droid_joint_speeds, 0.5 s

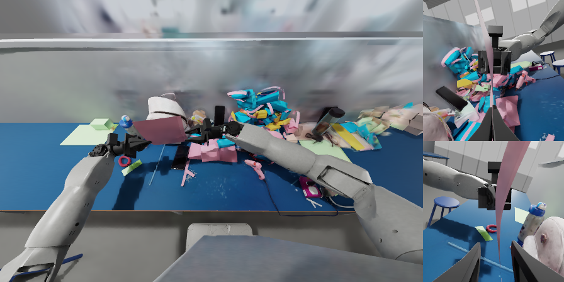R joints -49 -32 69 97 -44 11 41, 488 169 233, -18 98 1, 94 17 29, 32. L joints -9 48 8 -96 56 -16 82, 463 335 227, 14 -98 17, -95 -18 -27, 1. Torso joints -380. Base. Head 0 54. Camera 159 58 648, 59 0 -81, 0 -100 0

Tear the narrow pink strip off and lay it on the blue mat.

[0.02, 0.01, -0.02, -0.01, 0.02, 0.00, 0.01, 1.00, 0.00, 0.00, 0.00, 0.00, 0.00, 0.00, 0.00, 1.00, 0.000, 0.000, 0.000, 0.000, 0.00, 0.00]
